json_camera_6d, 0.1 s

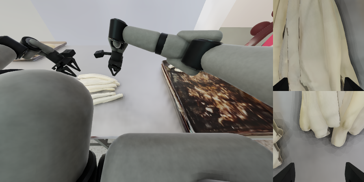R -136 -117 505, -30 65 70, -1 -74 67, 44. L -370 -114 499, 48 56 68, -5 78 -62, 49. Base. Camera 422, 0 -70 -72
{"right": {"position": [-0.136, -0.117, 0.505], "rotation": [-0.954, -0.193, -0.229, -0.013, -0.738, 0.675], "gripper": 0.044}, "left": {"position": [-0.370, -0.114, 0.499], "rotation": [0.877, -0.263, -0.401, -0.047, 0.785, -0.618], "gripper": 0.049}, "base": [0.000, 0.000, 0.000]}

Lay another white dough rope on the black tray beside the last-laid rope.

{"right": {"position": [-0.136, -0.117, 0.505], "rotation": [-0.954, -0.192, -0.231, -0.015, -0.739, 0.674], "gripper": 0.045}, "left": {"position": [-0.370, -0.114, 0.499], "rotation": [0.877, -0.263, -0.401, -0.047, 0.785, -0.618], "gripper": 0.050}, "base": [0.000, 0.010, 0.000]}
